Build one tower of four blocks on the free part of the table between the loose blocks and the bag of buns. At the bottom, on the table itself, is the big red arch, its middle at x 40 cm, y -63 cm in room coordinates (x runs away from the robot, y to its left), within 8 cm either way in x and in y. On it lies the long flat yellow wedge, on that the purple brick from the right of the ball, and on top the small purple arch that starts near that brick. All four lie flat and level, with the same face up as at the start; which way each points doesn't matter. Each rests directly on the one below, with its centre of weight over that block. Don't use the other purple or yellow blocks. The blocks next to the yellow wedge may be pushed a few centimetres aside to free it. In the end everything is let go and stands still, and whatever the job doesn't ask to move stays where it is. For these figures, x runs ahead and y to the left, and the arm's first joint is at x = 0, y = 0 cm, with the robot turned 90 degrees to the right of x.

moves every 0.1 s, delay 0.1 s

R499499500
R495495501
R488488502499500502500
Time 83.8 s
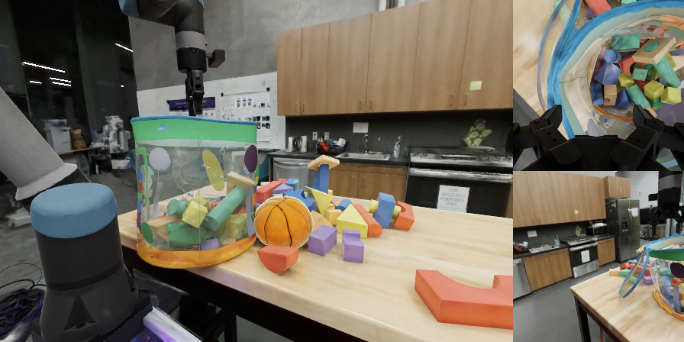C510 R458496425500600498539498408085

R480480503497500503500
R471471503496500504500
R461462502495501505500
R452454500493501505500
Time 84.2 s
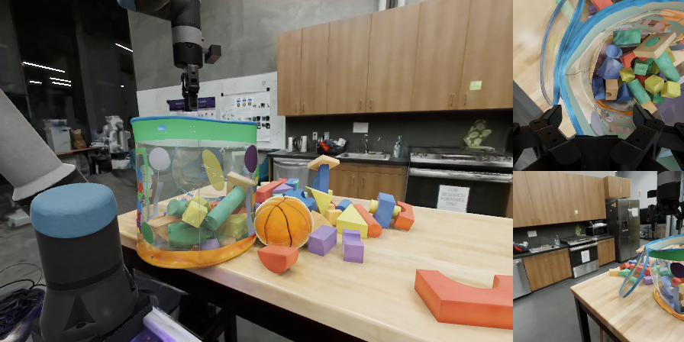C510 R454492426498600497539498408085

R443446496492501505500
R435439491490501506500
R428433484489501505500
R422428475487501505500
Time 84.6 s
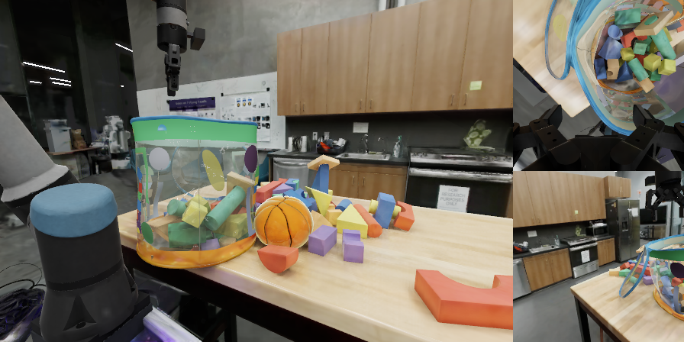C510 R441479425494599491539494408085

R418424465486501504500
R415421454485500503500
R415420442483500501500
R435439452487500501500
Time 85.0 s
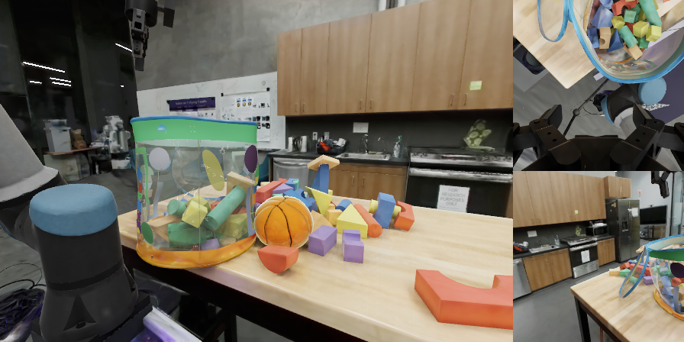C510 R422461418490597480538485409085

R437438442486500499500
R440438432485500498500
R439433417484500496500
R441429402482499494500
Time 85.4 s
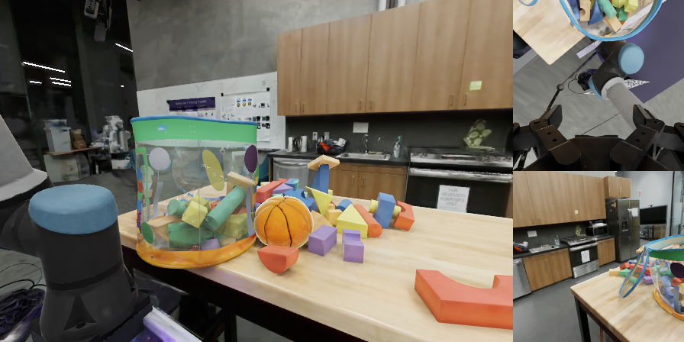C510 R406445405491594468538474411085

R457445420486499494500
R464446412486499492500
R472448404486499491500
R479446392485498489500
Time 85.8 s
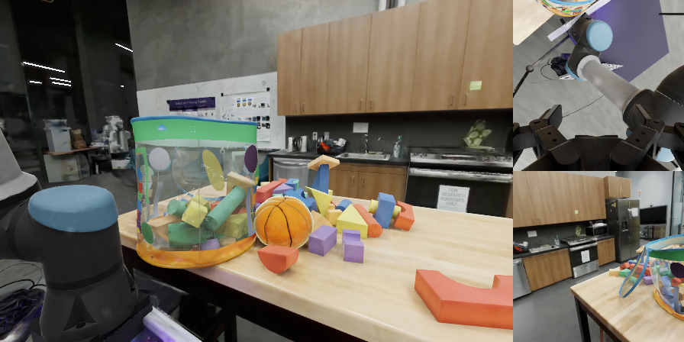C510 R393430384495590457537461416085

R487446382484498486500
R494459407488498489500
R503462405489497487500
R512465405489497486500
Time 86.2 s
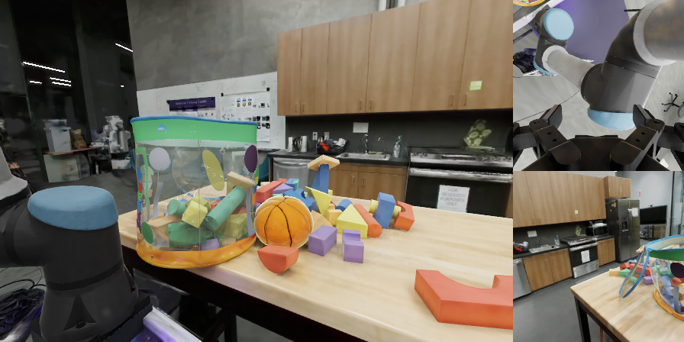C510 R389418359504584446534448422085

R520466400489497485500
R529467397490496483500
R536470400491496483500
R542474407492496483500
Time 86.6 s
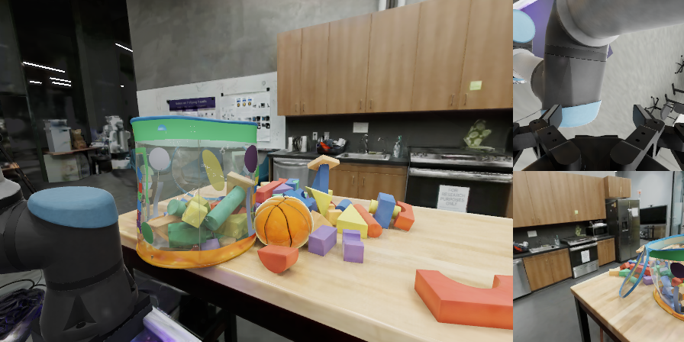C510 R392410335516578440530438427085

R545479417494496483500
R545483427495496485500
R543486439496496486500
R539490450497496488500
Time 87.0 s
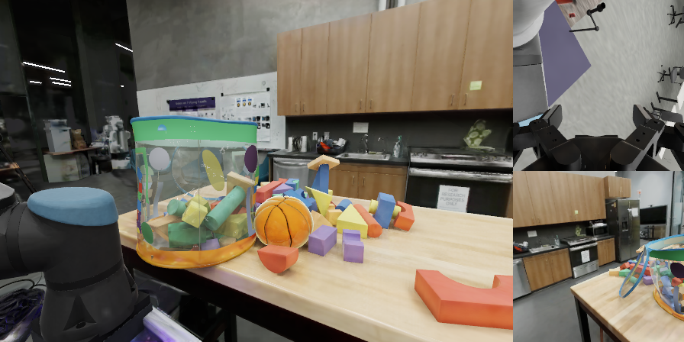C510 R402404314528572436523430432085

R532492462497497490500
R524495473498498493500
R515496483499499495500
R509498490
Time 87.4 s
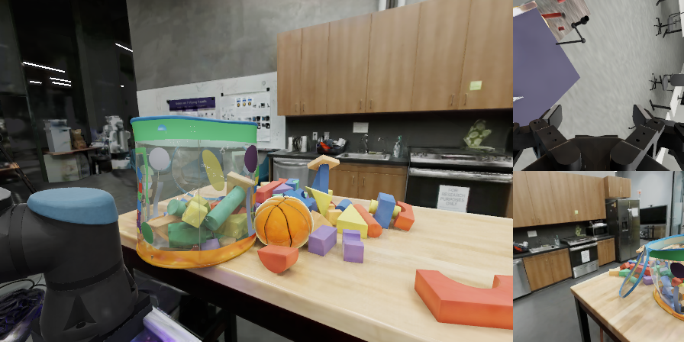C510 R410402304535568436519427434085

R505499495
R502499498
hold
R505500496
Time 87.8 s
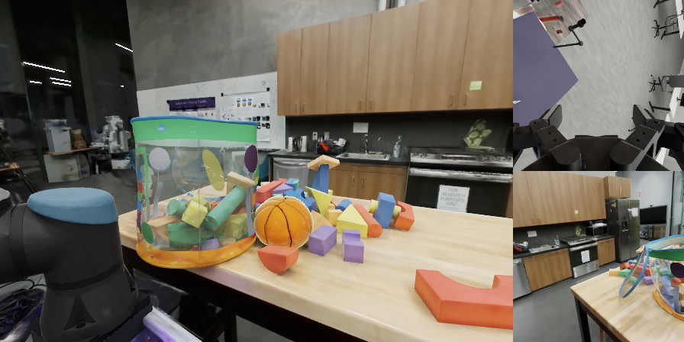C510 R412402303537567436518427434085

R516503485503498499500
R535509470508497497500
R561517454515495496500
R591527441521494496500
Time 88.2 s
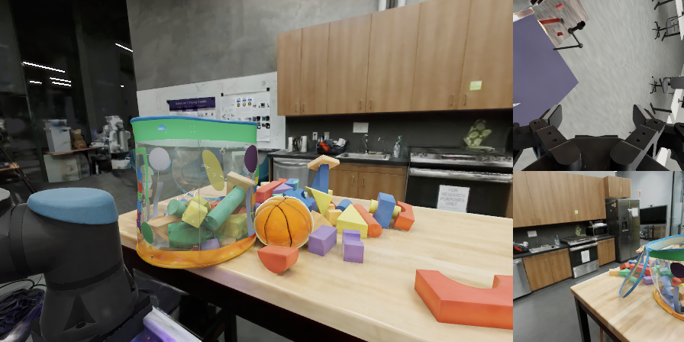C510 R415403300538568438517428433085

R622540436527493497500
R604535451522494499500
R627546458525494501500
R596536474518496501500
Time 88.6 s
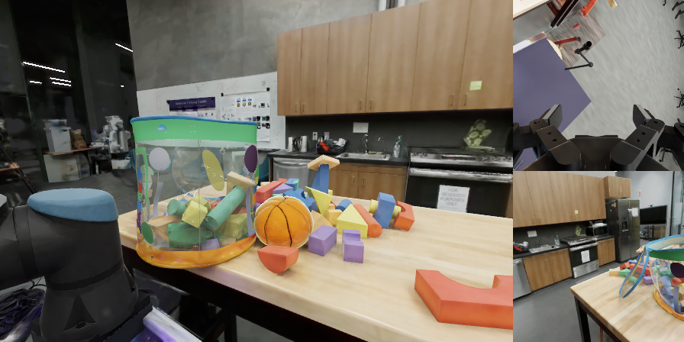C510 R439410285544577454519442421085

R623551482521495504500
R595540490516497503500
R626558503520496507500
R598547506515497506500
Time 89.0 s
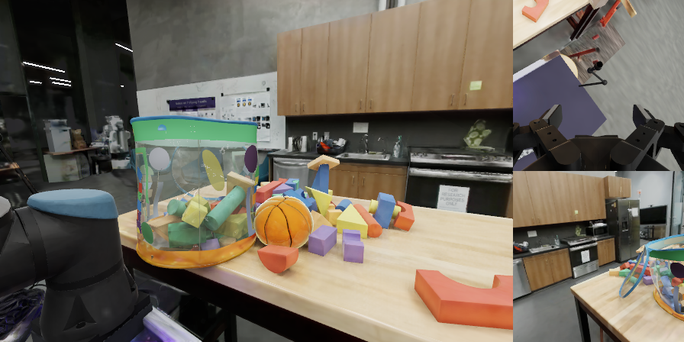C510 R465420280544584469523456413085

R626566524519497509500
R597552522514498508500
R621572544517498512500
R592557538512499510500
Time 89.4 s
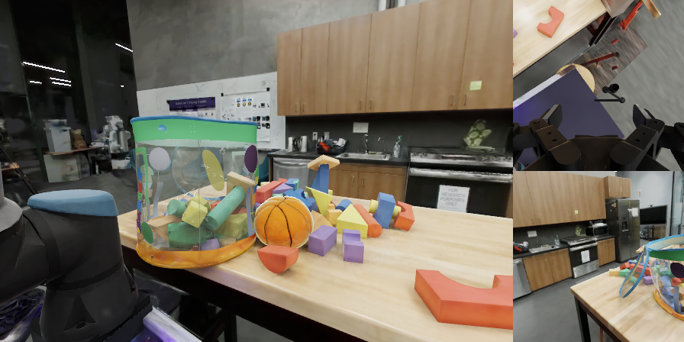C510 R492433283539590482528470409085

R610576562514499514500
R583560551510499511500
R594578575510499514500
R570561560507499511500
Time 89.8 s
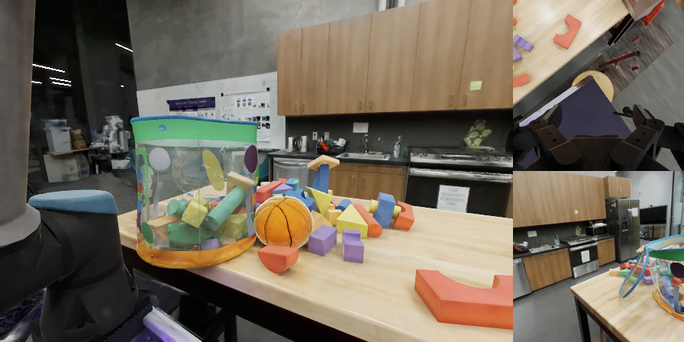C510 R516449295530595493531483406085

R576576582507499514500
R555559565505499511500
R557571583505500514500
R553578593503500515500
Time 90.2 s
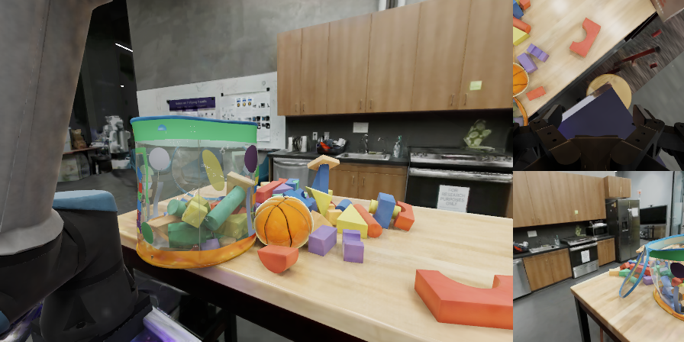C510 R534465312520598499533492406085

R540564577502500512500
R534565579501500512500
R526557571500500511500
R519547558500500509500
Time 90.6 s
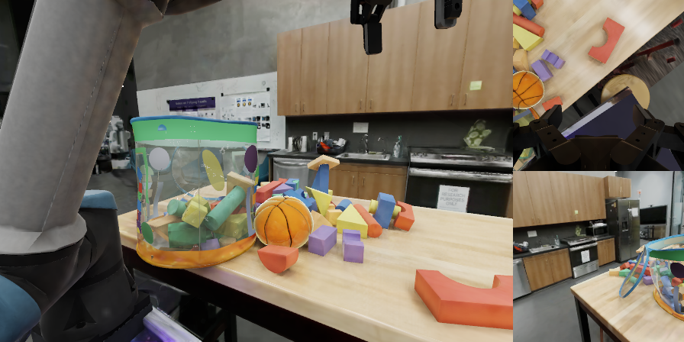C510 R544481332510600501534498406085

R512533541500500507500
R507521524500500504500
R504512513
R503507506
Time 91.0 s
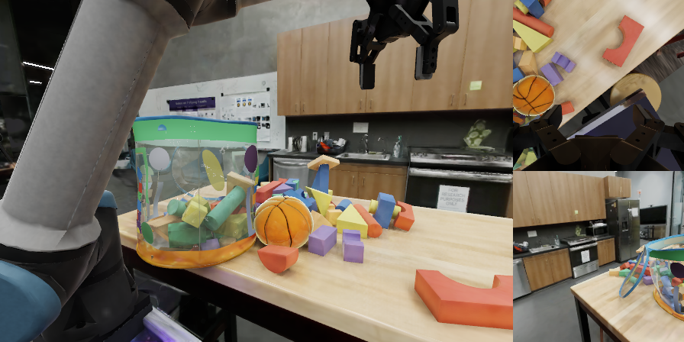C510 R548490343504600501534500406085

R502504502
R502502501
R501502500
hold
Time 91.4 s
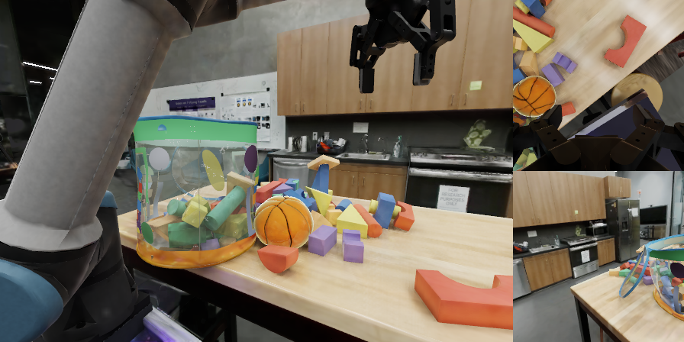C510 R548491344503600501534500406085

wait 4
R506507498500502499500
R522529494500507498500
R543561488500515496500
R563597480500523494500
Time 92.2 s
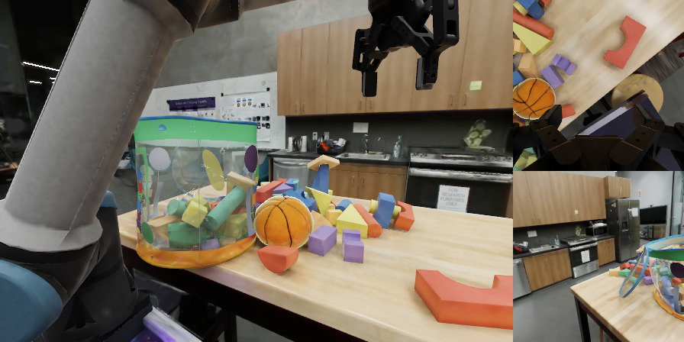C510 R550493344504600501532500405085

R555586482500520495500
R562608475500525493500
R563622469500528492500
R550601474500523494500
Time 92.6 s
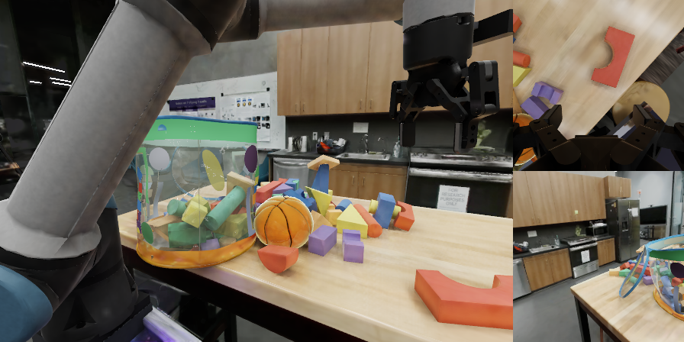C510 R564515340509600500515499401085

R548609470501524493500
R540603470501523494500
R532588474501519495500
R522564480501514496500
